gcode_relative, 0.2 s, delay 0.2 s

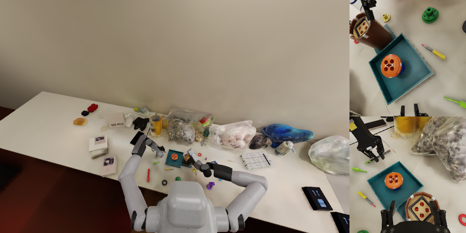R 446 -55 135, 61 46 -64, 60 -80 0, 70. L 526 160 70, -1 -51 -86, -65 66 -38, 19. Camera -42 72 1269, 65 -1 -76, 0 -100 2

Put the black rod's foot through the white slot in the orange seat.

T1 G91 G1 X0.0 Y0.0 Z0.0 A0.0 B0.0 C0.0 S70.3
T2 G91 G1 X5.6 Y9.0 Z-2.4 A4.6 B-3.4 C-6.1 S18.5
